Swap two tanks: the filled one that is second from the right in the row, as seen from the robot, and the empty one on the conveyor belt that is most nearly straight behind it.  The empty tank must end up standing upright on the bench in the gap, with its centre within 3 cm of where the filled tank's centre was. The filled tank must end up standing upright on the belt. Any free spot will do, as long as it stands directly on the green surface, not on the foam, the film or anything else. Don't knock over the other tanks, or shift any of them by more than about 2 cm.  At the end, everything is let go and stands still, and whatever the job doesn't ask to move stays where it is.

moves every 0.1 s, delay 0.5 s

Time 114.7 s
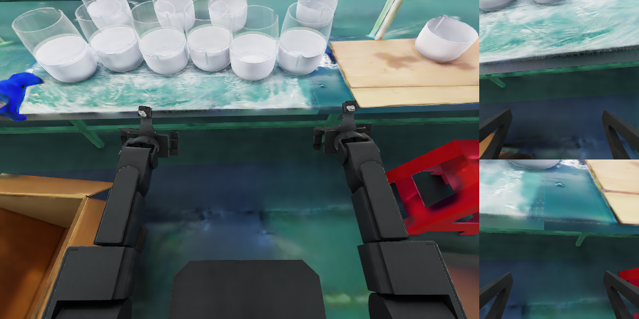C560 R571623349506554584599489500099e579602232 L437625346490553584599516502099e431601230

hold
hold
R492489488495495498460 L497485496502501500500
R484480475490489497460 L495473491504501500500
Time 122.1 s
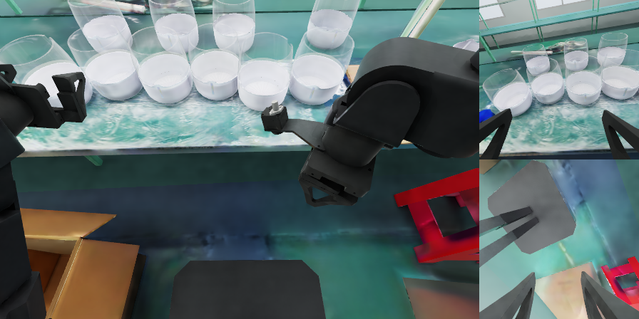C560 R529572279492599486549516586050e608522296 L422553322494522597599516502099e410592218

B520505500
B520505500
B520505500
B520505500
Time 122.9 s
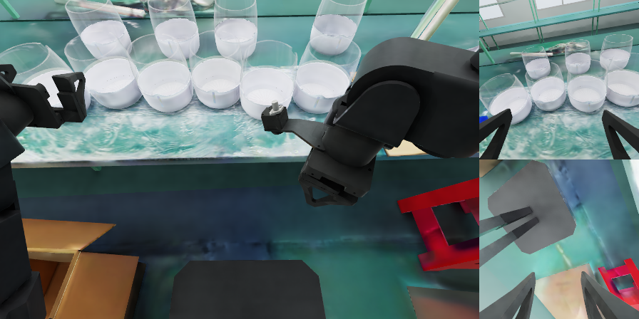C560 R529572279492599486549516586050e608522296 L422553322494522597599516502099e410592218

B520505500
B520505500
B520505500
B520505500
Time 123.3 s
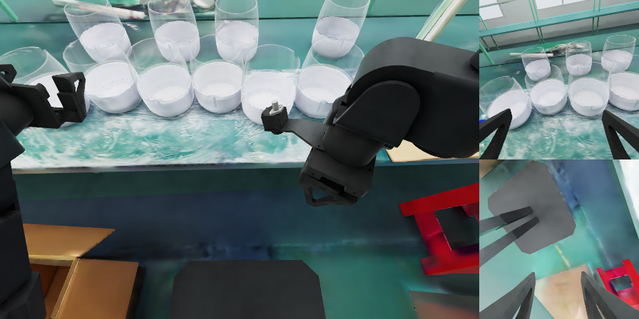C560 R529572279492599486549516586050e608522296 L422553322494522597599516502099e410592218

B520505500
B521505500
B521505500
B520505500
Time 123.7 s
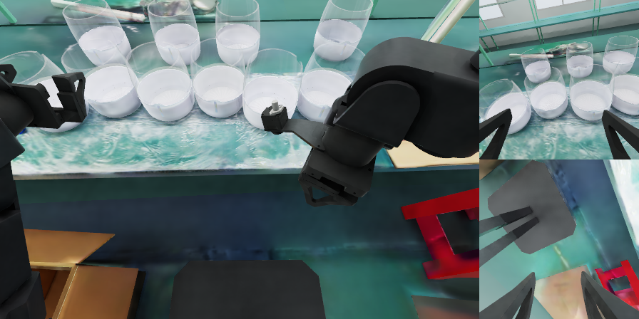C560 R529572279492599486549516586050e608522296 L422553322494522597599516502099e410592218

B520505500
B520505500
B520505500
B520505500
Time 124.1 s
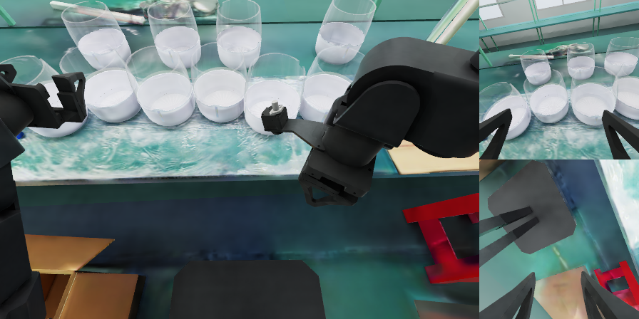C560 R529572279492599486549516586050e608522296 L422553322494522597599516502099e410592218

B520505500
B520505500
B520505500
B520505500
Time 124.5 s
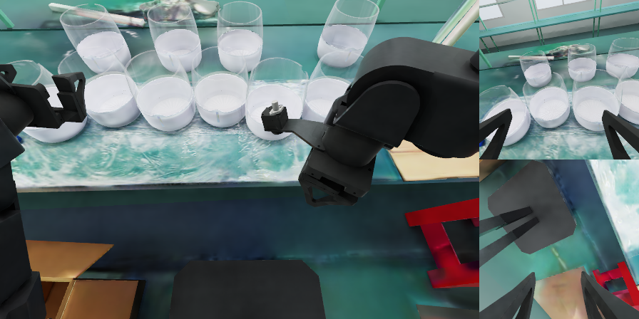C560 R529572279492599486549516586050e608522296 L422553322494522597599516502099e410592218

B520505500
B520504500
B520504500
B520504500
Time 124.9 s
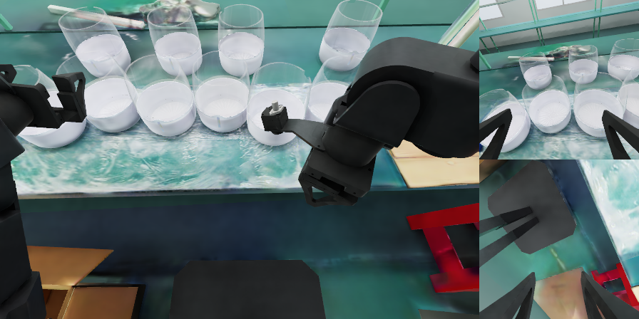C560 R529572279492599486549516586050e608522296 L422553322494522597599516502099e410592218

B520505500
B520505500
B520505500
B520505500
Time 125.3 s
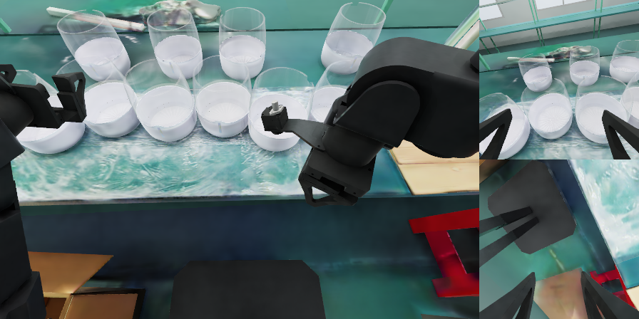C560 R529572279492599486549516586050e608522296 L422553322494522597599516502099e410592218

B520505500
B520505500
B520505500
B520505500
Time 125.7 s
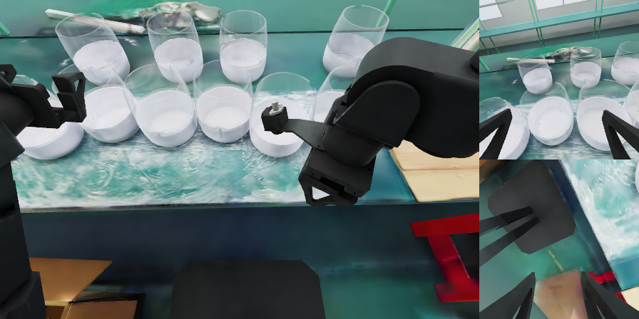C560 R529572279492599486549516586050e608522296 L422553322494522597599516502099e410592218

B520505500
B521505500
B521505500
B521505500
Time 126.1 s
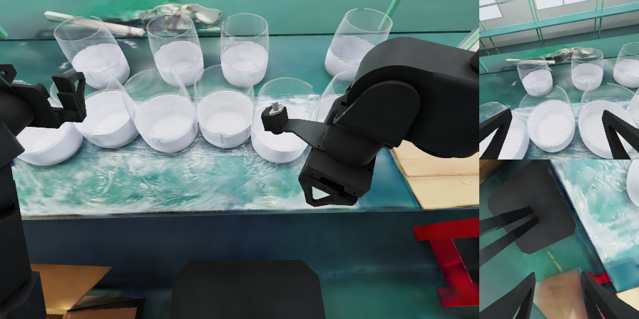C560 R529572279492599486549516586050e608522296 L422553322494522597599516502099e410592218

B520505500
B520505500
B520505500
B520505500
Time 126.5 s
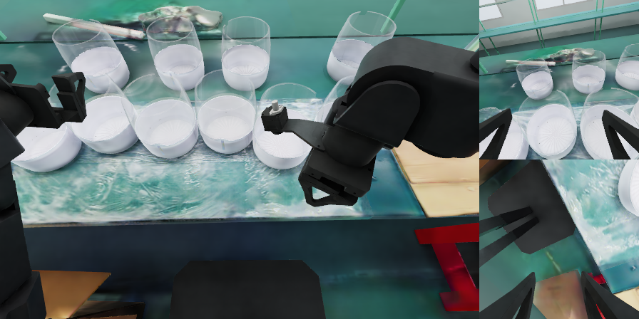C560 R529572279492599486549516586050e608522296 L422553322494522597599516502099e410592218

B520505500
B520505500
B520505500
B520505500
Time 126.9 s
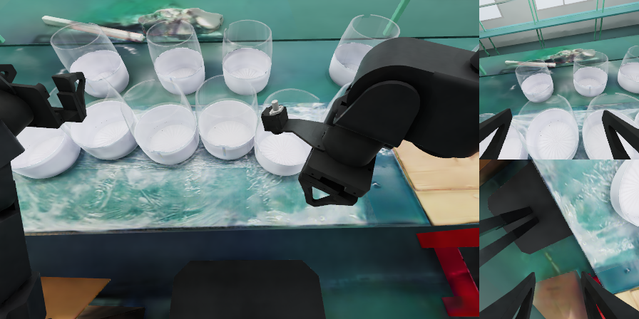C560 R529572279492599486549516586050e608522296 L422553322494522597599516502099e410592218

B520505500
B520505500
B520505500
B520505500
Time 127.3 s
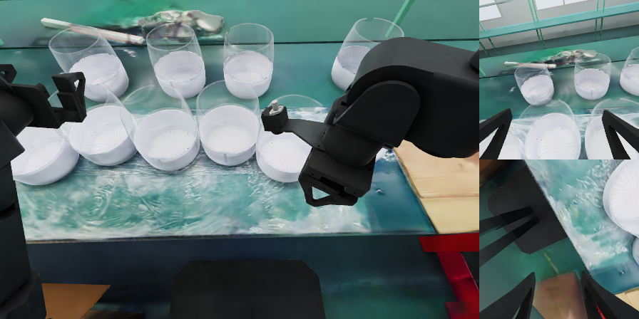C560 R529572279492599486549516586050e608522296 L422553322494522597599516502099e410592218

B520505500
B520505500
B520505500
B520505500
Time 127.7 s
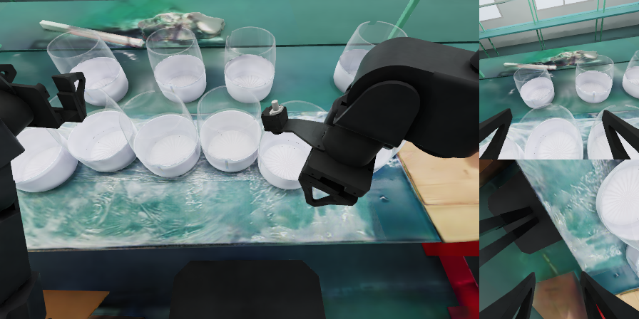C560 R529572279492599486549516586050e608522296 L422553322494522597599516502099e410592218

B520505500
B520505500
B520505500
B520505500
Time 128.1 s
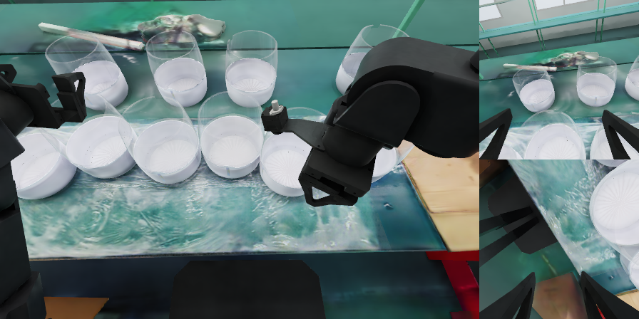C560 R529572279492599486549516586050e608522296 L422553322494522597599516502099e410592218

B520505500
B520505500
B520505500
B520505500
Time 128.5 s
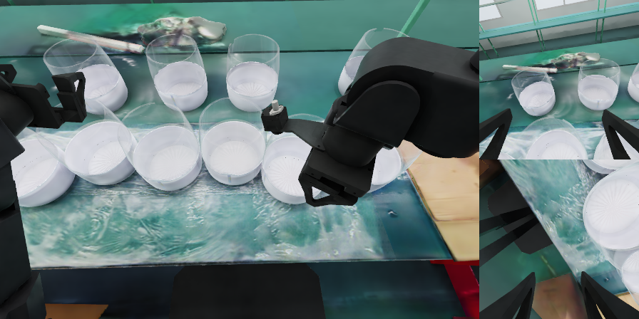C560 R529572279492599486549516586050e608522296 L422553322494522597599516502099e410592218

B520505500
B520505500
B520505500
B520505500
